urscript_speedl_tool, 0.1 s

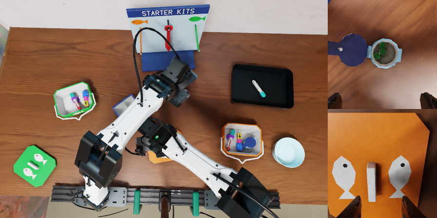R -7 795 64, -2 100 3, -17 -3 98, 31. L 52 748 261, 30 92 26, 65 0 -76, 65. Camera 874, 0 97 25, 100 0 0

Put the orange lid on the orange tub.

speedl(in_tool([0.002, 0.000, 0.043, -0.02, 0.01, -0.03]), a=5) # right
rq_move(175) # right
speedl(in_tool([0.000, 0.000, 0.000, 0.00, 0.00, 0.00]), a=5) # left
rq_move(82) # left
